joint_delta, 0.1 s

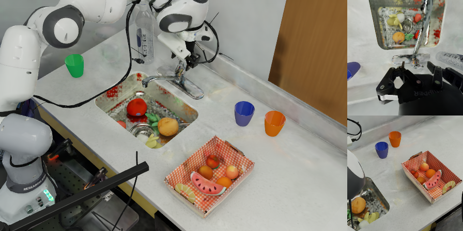R joints 24 40 -42 -86 40 110 -25, 690 -51 153, -1 20 -98, 6 98 20, 75. Camera -265 -872 1288, 49 44 -75, 67 -74 0

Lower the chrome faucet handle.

R486500508511513483489499
